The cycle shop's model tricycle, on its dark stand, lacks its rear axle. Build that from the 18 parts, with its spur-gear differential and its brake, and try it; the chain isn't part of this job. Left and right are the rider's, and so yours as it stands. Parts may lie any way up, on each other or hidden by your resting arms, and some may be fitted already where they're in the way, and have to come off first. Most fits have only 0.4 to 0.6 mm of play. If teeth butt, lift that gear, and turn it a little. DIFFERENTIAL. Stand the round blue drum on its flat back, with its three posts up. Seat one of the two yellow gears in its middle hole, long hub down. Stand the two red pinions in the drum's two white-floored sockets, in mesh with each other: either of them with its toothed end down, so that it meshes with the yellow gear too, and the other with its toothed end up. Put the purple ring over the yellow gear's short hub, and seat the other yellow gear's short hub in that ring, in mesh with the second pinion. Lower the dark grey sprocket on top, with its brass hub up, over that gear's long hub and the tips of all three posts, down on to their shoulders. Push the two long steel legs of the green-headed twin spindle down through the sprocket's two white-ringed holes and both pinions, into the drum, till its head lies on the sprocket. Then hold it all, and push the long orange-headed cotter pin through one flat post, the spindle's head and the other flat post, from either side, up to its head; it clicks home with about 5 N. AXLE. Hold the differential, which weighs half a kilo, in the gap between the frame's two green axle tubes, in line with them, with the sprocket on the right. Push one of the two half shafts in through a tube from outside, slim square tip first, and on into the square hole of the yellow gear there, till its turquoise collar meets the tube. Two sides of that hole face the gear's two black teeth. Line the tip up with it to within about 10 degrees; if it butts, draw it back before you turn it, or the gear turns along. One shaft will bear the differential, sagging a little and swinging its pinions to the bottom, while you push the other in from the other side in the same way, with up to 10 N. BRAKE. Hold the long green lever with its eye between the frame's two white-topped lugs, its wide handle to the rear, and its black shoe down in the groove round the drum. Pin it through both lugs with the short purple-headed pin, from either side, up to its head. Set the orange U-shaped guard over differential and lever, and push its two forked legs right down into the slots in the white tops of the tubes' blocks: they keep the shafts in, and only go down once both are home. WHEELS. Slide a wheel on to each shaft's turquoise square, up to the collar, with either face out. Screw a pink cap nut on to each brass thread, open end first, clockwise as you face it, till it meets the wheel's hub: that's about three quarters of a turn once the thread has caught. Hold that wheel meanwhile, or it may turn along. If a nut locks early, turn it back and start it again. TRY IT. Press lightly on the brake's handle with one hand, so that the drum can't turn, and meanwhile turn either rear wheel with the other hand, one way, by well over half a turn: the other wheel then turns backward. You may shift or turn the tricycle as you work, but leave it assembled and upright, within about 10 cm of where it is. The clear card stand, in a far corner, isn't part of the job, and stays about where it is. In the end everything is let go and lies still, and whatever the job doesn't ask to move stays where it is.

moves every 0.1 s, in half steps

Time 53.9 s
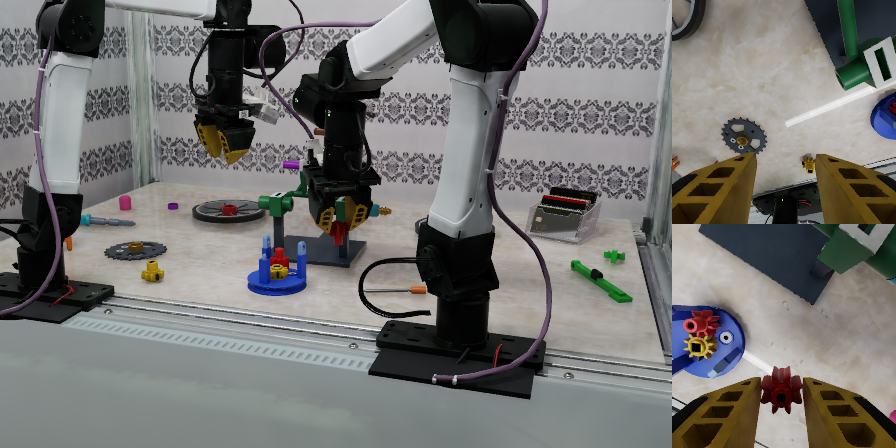C515 R502575527495596526595497530027 L454555565492599507568511427038

R465470527510488516490 L495466485505500496500
R464472525508490516490 L495466487505500496500
R466474524508492516490 L498466488505500496500
R471476521507494514490 L497468491507502495500
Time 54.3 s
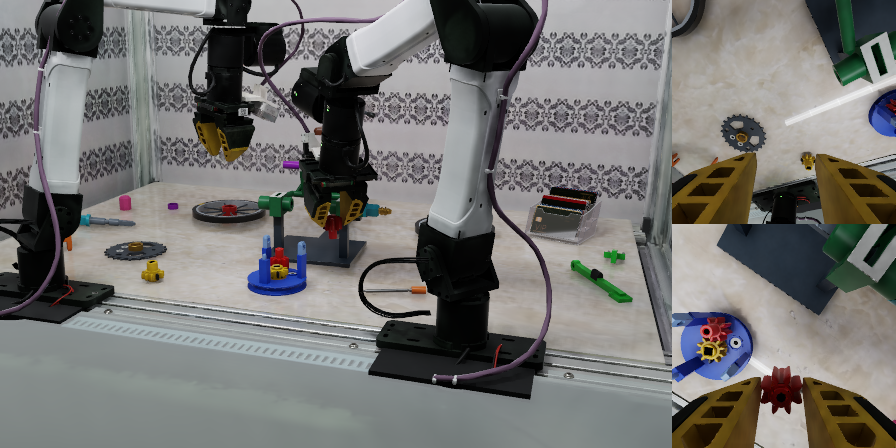C515 R500572529491595528594500533027 L454553564492599508568511427038

R482486515503496509490 L496476495505500496500
R491494505 L497488497
hold
L503504501
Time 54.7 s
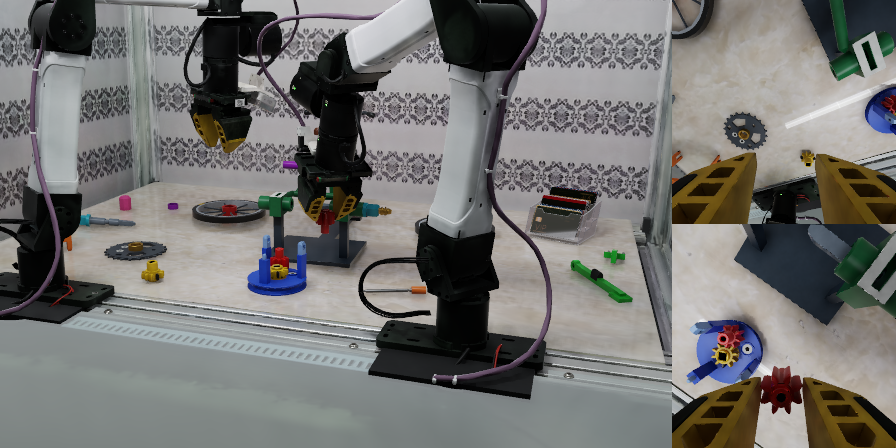C515 R497571530487595529594502535027 L454550563494599510568511428038

L503504501
L503504501
L503504501
L503504501
L503504501
L503504501
L503504501
L503504501
L503504501
L503504501
L503504501
L503504501
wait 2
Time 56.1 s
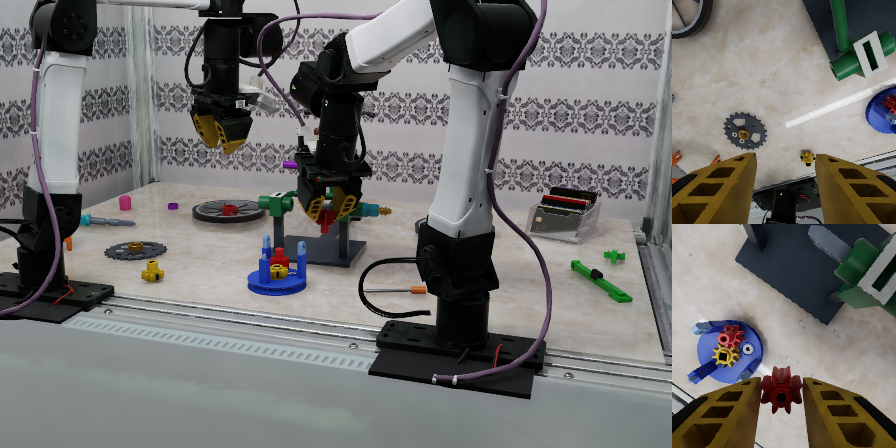C515 R497571530487595529594503535027 L454551564493599509568511428038

R482502498502490499490 L472488548507476495500
R462504494502478499490 L442476596513452489500
R453504493504470501490 L424482641518432485500
R446504491506466500490 L416496662523422486500
R447502495507466502490 L434522663523426486500
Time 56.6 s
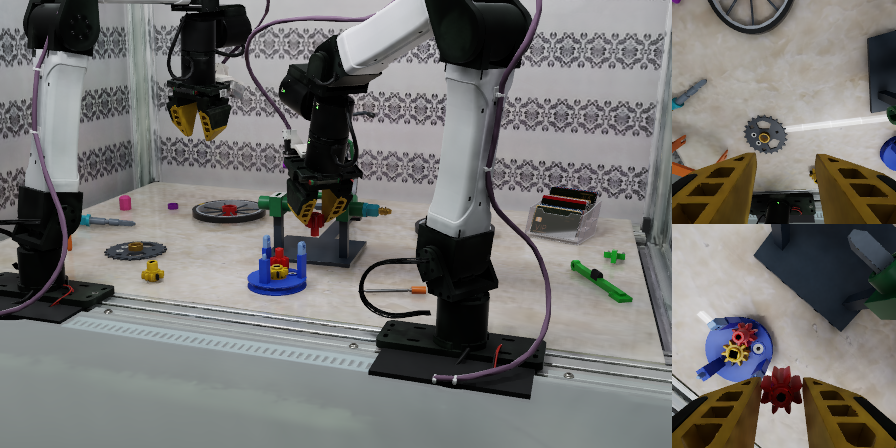C515 R493572529485595527589501545027 L441549582493599513589512455038

R446504496508468504490 L449540666524428485500
R449512499508470504490 L456554667526430485500
R451518498508474506490 L459560669529432486500
R464528500508480504490 L460564666529434486500
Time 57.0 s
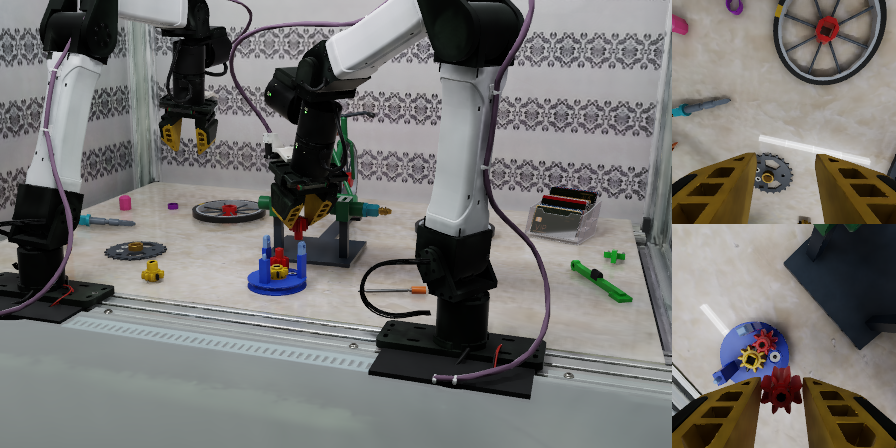C515 R486573529481594528583501555027 L433560605491598517599511490038

R476540498505486502490 L458568665530434488500
R489552491500490500490 L457560646528440488500
R497562484497492497490 L456554630526446491500
R497548484497492499490 L463534600523458492500
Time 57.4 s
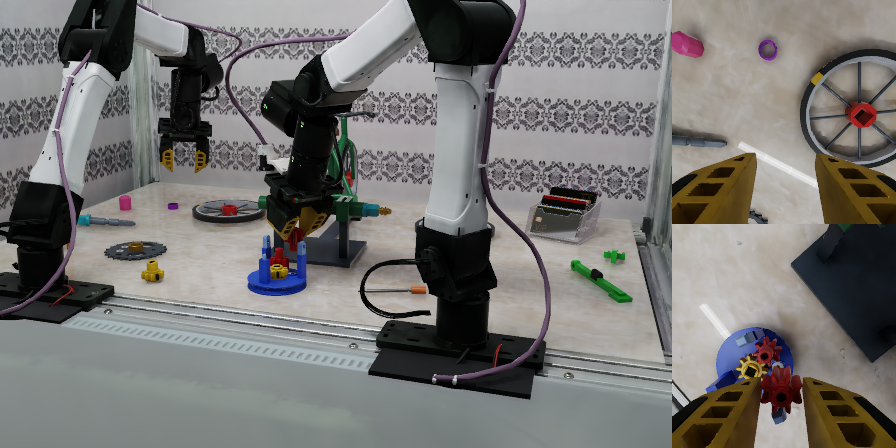C515 R485579530480594528582500557027 L427572623488597521598508518038

R495532487500494500490 L471520580521468493500
R494518489501494502490 L475512562519474493500
R494516489500494500490 L474510553518478496500
R497518486500494500490 L473512552516478497500
